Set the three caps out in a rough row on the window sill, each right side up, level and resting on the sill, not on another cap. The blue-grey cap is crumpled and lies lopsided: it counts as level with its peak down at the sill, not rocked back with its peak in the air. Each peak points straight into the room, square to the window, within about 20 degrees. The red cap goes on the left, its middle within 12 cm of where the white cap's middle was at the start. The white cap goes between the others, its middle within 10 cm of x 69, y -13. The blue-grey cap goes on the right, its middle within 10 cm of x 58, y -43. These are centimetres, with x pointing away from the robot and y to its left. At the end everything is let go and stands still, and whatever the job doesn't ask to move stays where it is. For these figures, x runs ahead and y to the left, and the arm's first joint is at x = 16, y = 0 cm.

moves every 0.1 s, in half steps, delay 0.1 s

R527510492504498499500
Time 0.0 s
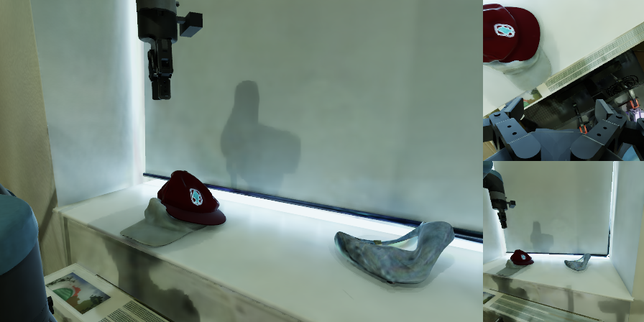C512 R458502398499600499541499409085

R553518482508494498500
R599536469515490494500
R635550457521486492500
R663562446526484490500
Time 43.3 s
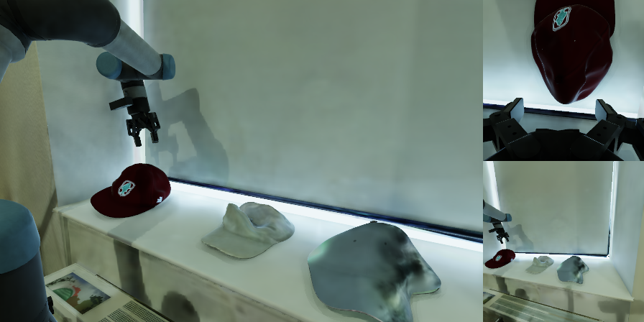C512 R416542500520598491417521552085

R501604498
R503598495
R505588494
R508578493
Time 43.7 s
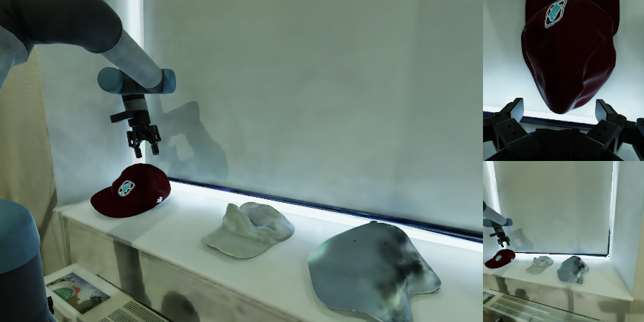C512 R416553500519598492416521551085

R510572493
R512566492
R510550493499500502460
R509534495499500502460
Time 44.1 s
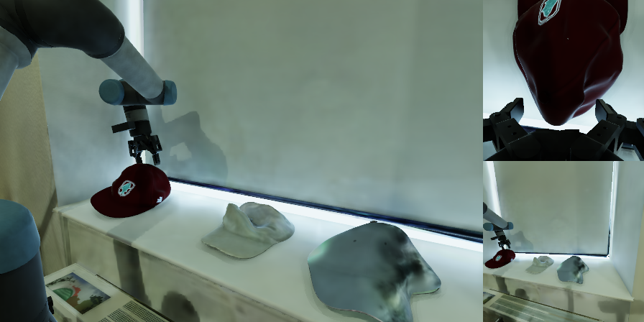C512 R416561500519598492416521551085

R507522496499500502460
R505514496
R505510496498500501460
R503508497498500501460
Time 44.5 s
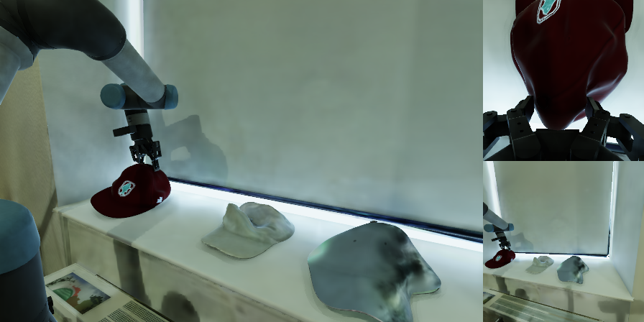C512 R417563499519598492416520550060

R503508495498500501460
R503508495498500501460
R503508495498502501460
R503508495
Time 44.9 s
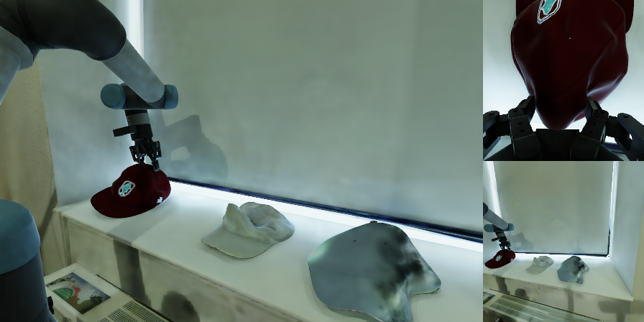C512 R417563499519598492416520550058

R503508495
R503508497
R503508497
R503508497
R508494493
R516480491
R520468490
R524458489
R521462492
R515470496
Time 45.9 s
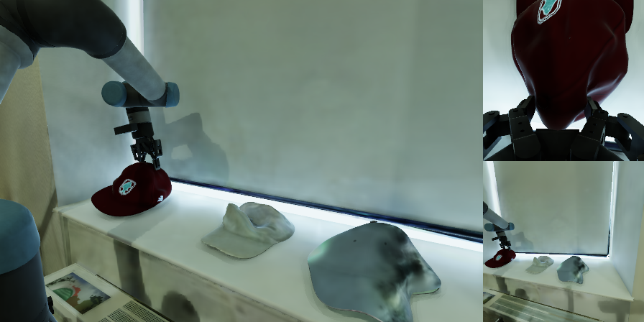C512 R419561498519598491416521550058

R512478497
R508484500
R506488500
R502492501
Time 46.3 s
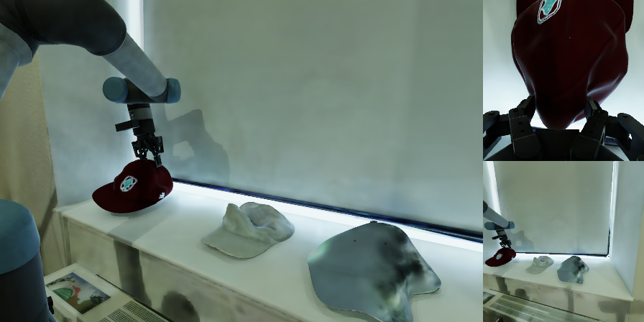C512 R420559498518598491416521551058

hold
hold
hold
R498504501
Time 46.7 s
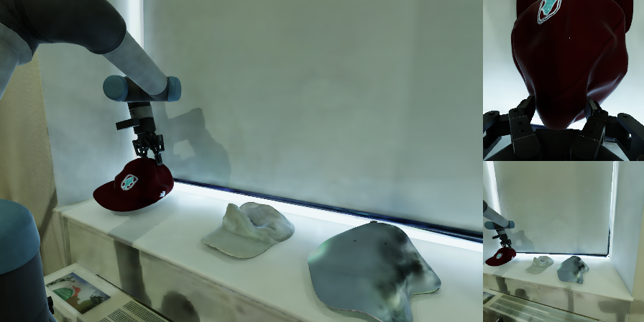C512 R420558498518598491416520551058

R498504501
R498504501
hold
hold
hold
hold
R499504498
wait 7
R523498479
R546496457
R585490421
R620484390
R640480372
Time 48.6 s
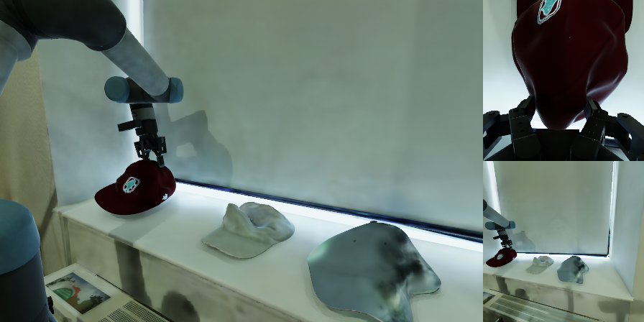C512 R425558493518598490416520550057

R650478363
R623496387
R594516414
R560532447
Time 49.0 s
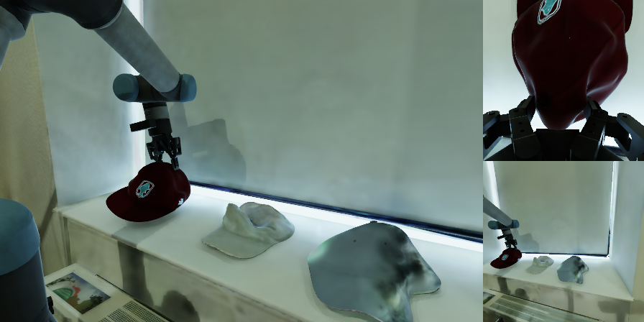C512 R440558478518598490416520550057

R537542470
R521532486
R515520494
R510510497500502500528
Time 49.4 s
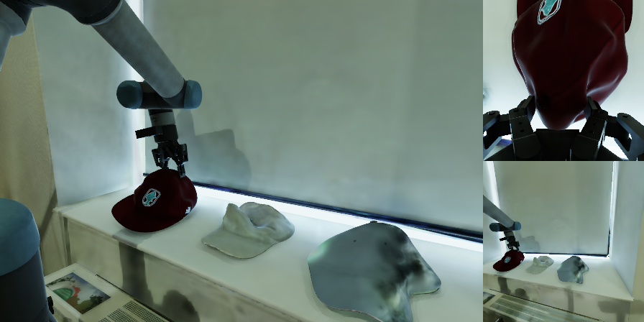C512 R445562473518598491416520550057

R508502498500502500528
R506500498500502500528
R506500498500502500528
R506500498500502500524
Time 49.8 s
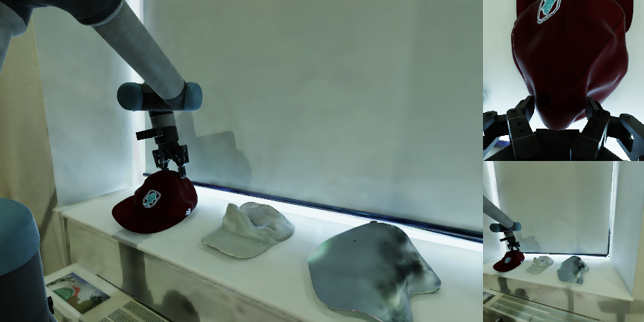C512 R446563473518598491416520551068

R506498498500500500509
R504498499
hold
hold
